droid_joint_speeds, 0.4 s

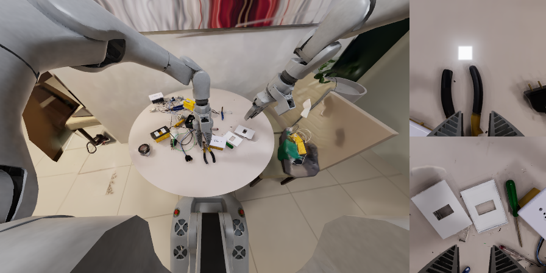R joints 92 -48 -154 -108 -52 44 6, 518 -214 210, 25 22 -94, -46 88 8, 33. L joints -56 14 134 -78 -24 -35 -60, 416 31 93, -26 -3 -97, -15 99 0, 28. Base. Head 0 51. Camera 46 25 625, 63 0 -78, 0 -100 -1

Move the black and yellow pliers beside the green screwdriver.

[0.00, 0.00, 0.00, 0.00, 0.00, 0.00, 0.00, 0.71, 0.03, -0.02, 0.00, 0.03, 0.02, -0.05, 0.01, 0.76, 0.000, 0.000, 0.000, 0.00, 0.00]
